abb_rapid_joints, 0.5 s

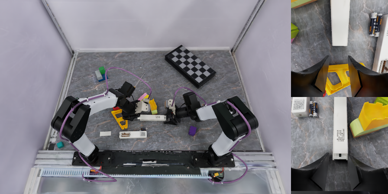R joints 24 97 28 17 -54 -44, 221 -74 19, 1 89 -46, 100 -3 -3, 40. L joints -32 95 52 -33 23 56, 233 109 31, -3 -45 -89, -100 3 2, 40. Camera -161 7 953, 49 3 -87, 1 -100 -3
T_ROB_R: MoveAbsJ [23.5,96.8,27.7,17.1,-53.9,-43.8], vmax, fine, tool0;
T_ROB_R: g_MoveTo 39.7;
T_ROB_L: MoveAbsJ [-32.3,94.8,51.6,-33.0,22.9,56.3], vmax, fine, tool0;
T_ROB_L: g_MoveTo 40.0;

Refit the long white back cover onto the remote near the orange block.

T_ROB_R: MoveAbsJ [24.6,97.4,28.7,18.7,-53.6,-42.4], vmax, fine, tool0;
T_ROB_R: g_MoveTo 39.6;
T_ROB_L: MoveAbsJ [-32.4,93.7,50.7,-32.1,23.8,56.0], vmax, fine, tool0;
T_ROB_L: g_MoveTo 10.7;
